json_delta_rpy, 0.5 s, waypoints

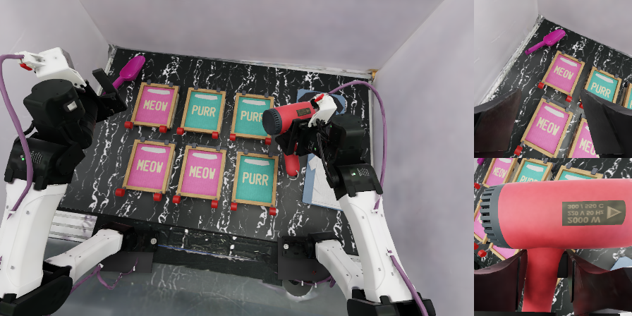R 309 -183 229, 68 52 -52, 38 -85 -35, 54. L 340 306 347, 87 31 -39, 36 -93 6, 87. Camera 38 -43 856, 30 0 -95, 4 -100 1

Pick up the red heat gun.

{"right": {"position": {"x": 3.1, "y": 81.5, "z": 28.1}, "rotation": {"roll": 11.3, "pitch": 5.1, "yaw": 11.5}, "grip": 0.40}, "left": {"position": {"x": 2.2, "y": 3.9, "z": -11.8}, "grip": 0.55}}
